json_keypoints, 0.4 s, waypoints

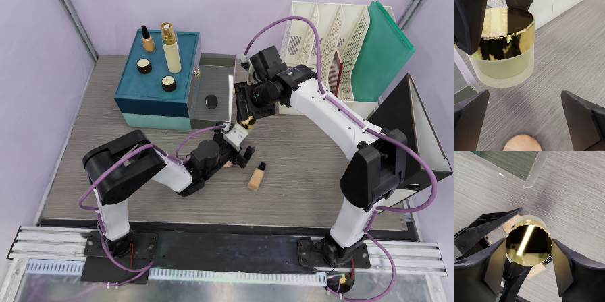R 356 -44 171, 39 38 -84, 40 -89 -22, 54. L 325 -36 87, 76 -64 -12, -65 -75 -12, 85. Camera -128 7 834, 48 1 -88, 4 -100 1
{"right": {"points": [309.0, -89.8, 271.5, 341.2, -11.1, 179.1, 370.8, -77.3, 162.9]}, "left": {"points": [233.9, 40.1, 101.6, 291.6, -75.6, 81.0, 359.3, 3.3, 93.9]}}

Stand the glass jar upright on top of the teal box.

{"right": {"points": [309.0, -89.8, 271.5, 349.2, -29.0, 174.7, 362.8, -59.4, 167.2]}, "left": {"points": [247.1, 36.7, 116.4, 310.1, -78.0, 110.4, 374.1, 4.8, 122.3]}}
